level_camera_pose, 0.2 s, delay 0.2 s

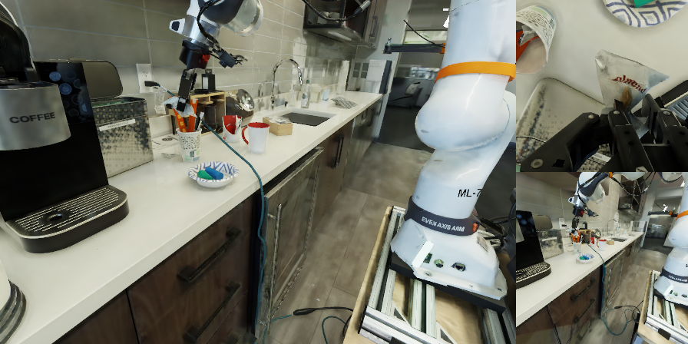R -209 126 719, -32 95 -2, 15 3 -99, 24. Camera 351, 2 41 91, 100 -5 0
R448532430468595498515503401024

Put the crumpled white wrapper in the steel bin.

R417517441446582519469501405000
